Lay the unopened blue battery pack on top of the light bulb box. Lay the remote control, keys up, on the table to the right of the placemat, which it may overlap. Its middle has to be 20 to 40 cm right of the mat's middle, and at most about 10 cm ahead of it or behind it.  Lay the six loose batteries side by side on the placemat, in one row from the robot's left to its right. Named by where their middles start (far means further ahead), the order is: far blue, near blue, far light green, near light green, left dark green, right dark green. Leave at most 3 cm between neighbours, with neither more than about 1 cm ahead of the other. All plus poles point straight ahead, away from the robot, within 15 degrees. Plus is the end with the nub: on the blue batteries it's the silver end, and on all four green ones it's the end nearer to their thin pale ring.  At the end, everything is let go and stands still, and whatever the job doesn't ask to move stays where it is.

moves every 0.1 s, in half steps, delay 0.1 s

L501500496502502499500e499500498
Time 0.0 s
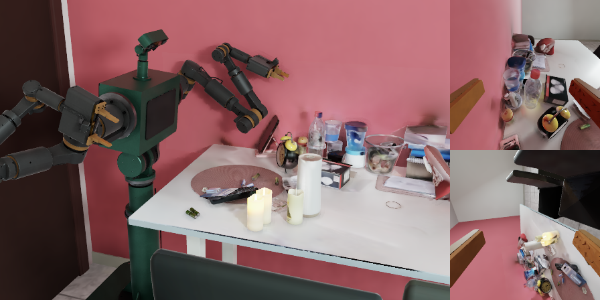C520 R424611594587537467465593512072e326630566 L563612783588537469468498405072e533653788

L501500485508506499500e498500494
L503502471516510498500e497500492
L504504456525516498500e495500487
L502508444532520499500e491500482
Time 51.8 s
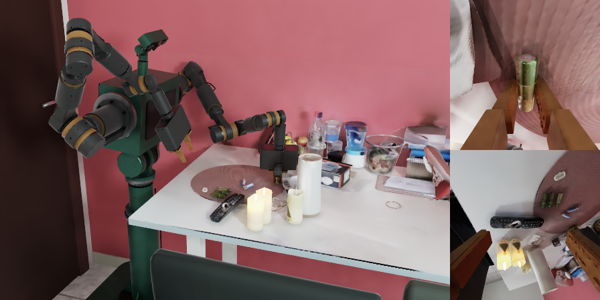C520 R469652659537591517528471592060e406545593 L551700716501598522400500507013e510660759

L483452495501484496490
L466446489499468492490
L477470489497436486490
L494494496497406480490
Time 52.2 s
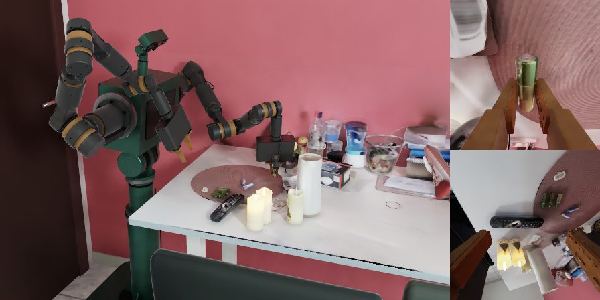C520 R469652659537591517528471592060e406545593 L548690715502598521406509467013e506658754

L497500499497402480490
L497500497497402480490
L497500497499446490490
L497500499500492500490
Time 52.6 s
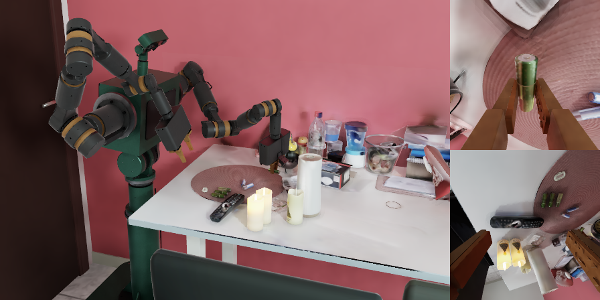C520 R469652659537591517528471592060e406545593 L547690715502598522438518424013e502657751

L500500500
hold
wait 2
L499500498e501502502
L495500491496496499490e503504503
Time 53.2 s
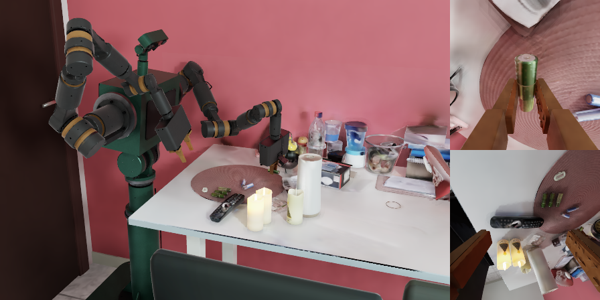C520 R469652659537591517528471592060e406545593 L547691715501598522437517424013e502657751

L490498484493492498490e505506507
L485498476491490499490e509506507
L477498470487486500490e510508511
L470496468487486500490e513510512
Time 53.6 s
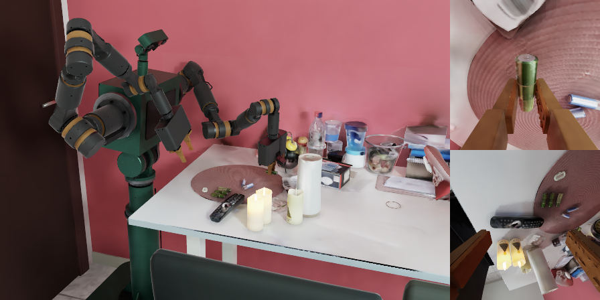C520 R469652659537591517528471592060e406545593 L543690709500599514445512418013e504658753

L461498467488486502490e514510514
L450498467489484504490e514510514
L441502470492486507490e514510514
L434504477494488508490e514510516
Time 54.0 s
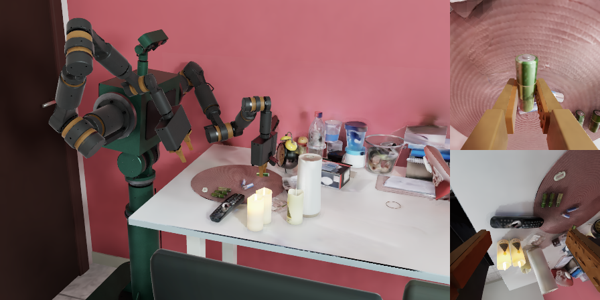C520 R469652659537591517528471592060e406545593 L532689702496600505455503411013e507660756

L429506485497488510490e514512516
L425508493500490511490e512512515
L423510499501490510490e509512514
L426512507506492511490e509510514
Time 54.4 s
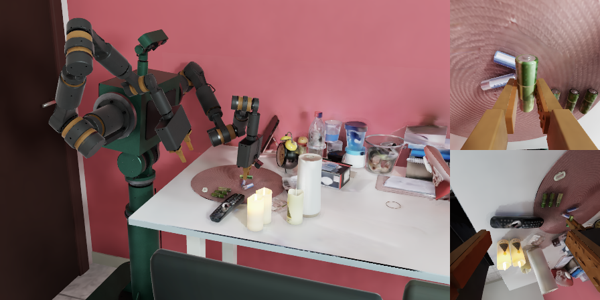C520 R469652659537591517528471592060e406545593 L516691699488599503463498407013e509663759

L434512513508494510490e508508512
L447510512507496508490e506508511
L462508511504498505490e505506507
L477506508503498503490e502504506
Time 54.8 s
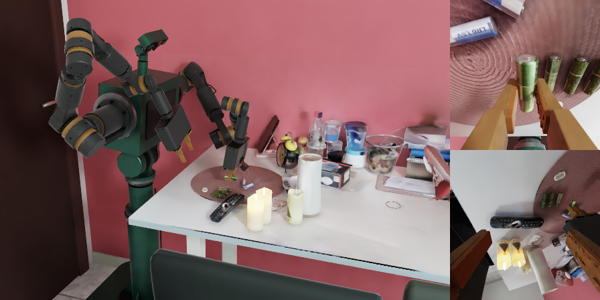C520 R469652659537591517528471592060e406545593 L504693702481598507467500406013e510664761

L491504503e501500502
hold
hold
hold
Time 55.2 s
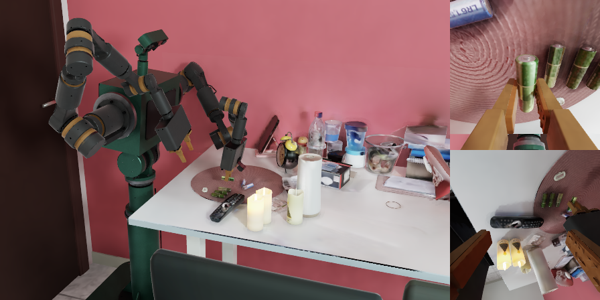C520 R469652659537591517528471592060e406545593 L502693702480598508467501406013e510665761

hold
L496510501
L494522502
L494526502
L496526501e479526501
L498520501e476526498
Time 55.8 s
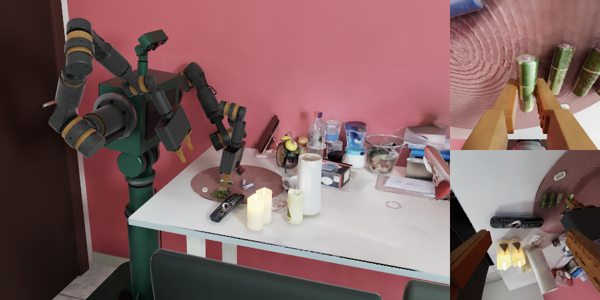C520 R469652659537591517528471592060e406545593 L502699702481598508467501406013e509668762

L496514499
L498510501
L498508501
L500504500500500500514
